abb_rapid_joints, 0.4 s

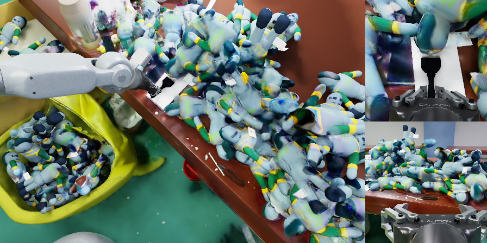R joints -98 76 32 128 12 -14 -3, 413 -197 152, 94 16 -29, 16 -99 -1, 101. L joints -22 -65 88 -44 -125 31 -18, 748 281 14, 47 2 -89, 1 -100 -2, 18. Camera 455 -135 785, 30 30 -90, 69 -73 -1
T_ROB_R: MoveAbsJ [-98.0,75.6,32.4,128.4,12.4,-14.0,-3.0], vmax, fine, tool0;
T_ROB_R: g_MoveTo 101.0;
T_ROB_L: MoveAbsJ [-22.1,-64.7,88.4,-43.7,-124.9,30.9,-17.7], vmax, fine, tool0;
T_ROB_L: g_MoveTo 17.7;

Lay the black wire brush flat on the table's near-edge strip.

T_ROB_L: MoveAbsJ [-25.9,-55.7,88.4,-62.1,-125.1,26.7,-23.6], vmax, fine, tool0;
T_ROB_L: g_MoveTo 0.0;
